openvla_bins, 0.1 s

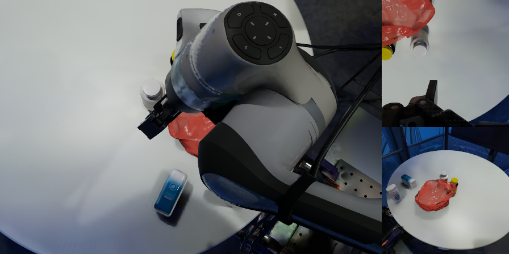R -37 -35 842, -31 17 93, -63 70 -34, 88. Camera 1184, 0 -25 -97

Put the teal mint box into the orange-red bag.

128 134 136 125 132 137 255
